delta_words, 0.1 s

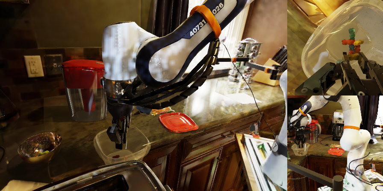R -58 335 419, 0 100 1, -25 1 -97, 25. Camera 409, 1 38 92, 100 -4 0

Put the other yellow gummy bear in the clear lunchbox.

R left 1 down 13 near 1 cw 1 close 25
